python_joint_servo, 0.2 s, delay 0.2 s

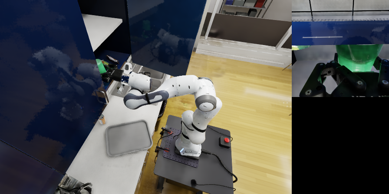R joints 26 -13 -20 -126 13 209 -19, 660 4 710, 100 0 8, 0 100 -1, 74. Camera 163 588 1287, 20 -61 -76, -95 -30 0
arm.servo_j([0.458, -0.229, -0.348, -2.193, 0.223, 3.649, -0.327])
arm.gripper.move(0.074)

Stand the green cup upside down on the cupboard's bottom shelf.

arm.servo_j([0.472, -0.219, -0.372, -2.186, 0.186, 3.680, -0.287])
arm.gripper.move(0.073)
